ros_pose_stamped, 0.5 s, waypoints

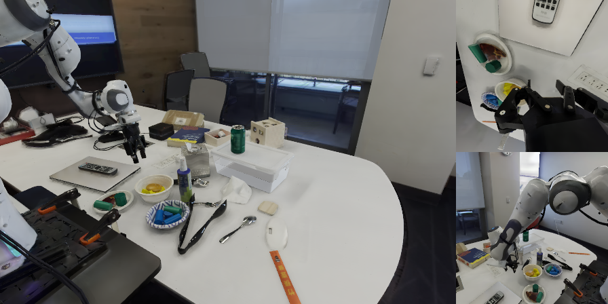R 565 221 101, -6 -25 -97, 90 39 -16, 68. Camera -72 -651 614, 76 48 -43, 53 -85 -2
pose: {position: {x: 0.5645, y: 0.2212, z: 0.1011}, orientation: {x: 0.536, y: 0.834, z: -0.124, w: 0.042}}
gripper: {position: 0.0676}

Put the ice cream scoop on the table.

pose: {position: {x: 0.6213, y: 0.0874, z: 0.1006}, orientation: {x: 0.435, y: 0.875, z: -0.212, w: 0.027}}
